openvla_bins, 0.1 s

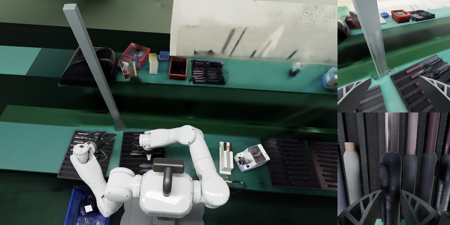R -130 302 1397, -3 52 85, -2 -85 52, 26. L -400 151 1290, 36 -32 88, 90 38 -22, 90. Camera 1423, 2 -52 -85

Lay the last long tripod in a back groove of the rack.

128 131 132 127 129 128 1 128 128 128 128 128 128 255
